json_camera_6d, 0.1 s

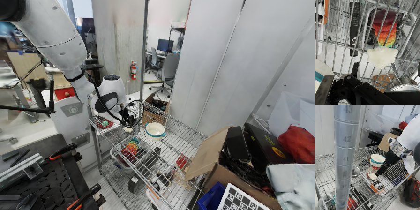R -206 123 759, -1 73 68, -90 -31 31, 88. Camera 587, 12 -86 -49
{"arm": {"position": [-0.206, 0.123, 0.759], "rotation": [-0.438, 0.611, -0.660, -0.899, -0.309, 0.311], "gripper": 0.088}}

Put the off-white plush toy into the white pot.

{"arm": {"position": [-0.202, 0.135, 0.782], "rotation": [-0.444, 0.608, -0.658, -0.896, -0.311, 0.316], "gripper": 0.088}}
